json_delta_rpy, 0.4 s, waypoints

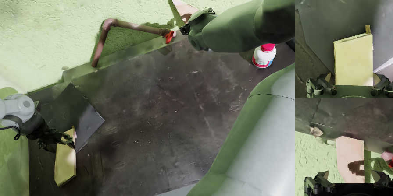R 697 -430 122, 75 -14 -64, -7 95 -29, 88. L 386 229 20, -23 4 -97, -16 -99 0, 89. Camera 71 -239 854, 44 9 -89, -25 -94 -22

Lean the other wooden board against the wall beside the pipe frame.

{"right": {"position": {"x": 0.3, "y": -0.1, "z": -0.3}, "rotation": {"roll": 0.1, "pitch": -0.1, "yaw": 0.0}, "grip": 1.00}, "left": {"position": {"x": 1.7, "y": -1.0, "z": -0.1}, "rotation": {"roll": -0.4, "pitch": -0.4, "yaw": 0.0}, "grip": 0.55}}
